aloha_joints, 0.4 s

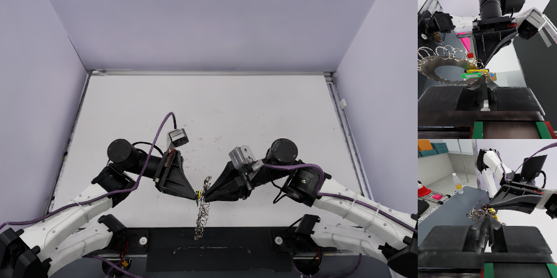R joints 55 53 45 9 -55 0, 47 7 323, -34 94 0, 94 34 1, 2. L joints -38 51 32 31 70 -96, 53 47 328, -31 -95 6, -7 8 99, 3. Camera -172 9 946, 52 0 -86, -1 -100 0
[-0.660, 0.887, 0.555, 0.534, 1.222, -1.667, 0.04, 0.959, 0.932, 0.783, 0.153, -0.959, 0.000, 0.02]

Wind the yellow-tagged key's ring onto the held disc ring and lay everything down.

[-0.658, 0.887, 0.556, 0.534, 1.222, -1.667, 0.00, 0.955, 0.934, 0.785, 0.175, -0.973, 0.006, 0.00]
